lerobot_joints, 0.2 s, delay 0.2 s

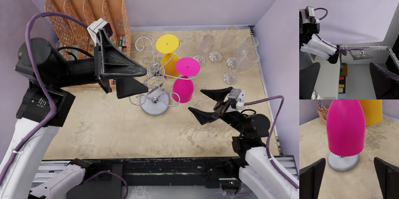R joints 5 57 10 54 -46 11, 264 -151 198, 61 79 7, 79 -61 -11, 88. L joints -19 73 78 -4 64 -90, 230 51 470, 12 -99 1, -2 0 100, 89. Camera 74 32 801, 31 1 -95, -2 -100 -1
{"right_j1.pos": 5.4, "right_j2.pos": 57.1, "right_j3.pos": 9.6, "right_j4.pos": 53.9, "right_j5.pos": -46.3, "right_j6.pos": 11.0, "right_grip.pos": 100, "left_j1.pos": -18.5, "left_j2.pos": 72.7, "left_j3.pos": 78.1, "left_j4.pos": -4.1, "left_j5.pos": 64.0, "left_j6.pos": -89.5, "left_grip.pos": 100}

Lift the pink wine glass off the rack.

{"right_j1.pos": 9.7, "right_j2.pos": 58.5, "right_j3.pos": 12.4, "right_j4.pos": 51.2, "right_j5.pos": -42.0, "right_j6.pos": 10.0, "right_grip.pos": 100, "left_j1.pos": -18.5, "left_j2.pos": 72.7, "left_j3.pos": 78.1, "left_j4.pos": -4.1, "left_j5.pos": 64.0, "left_j6.pos": -89.5, "left_grip.pos": 100}
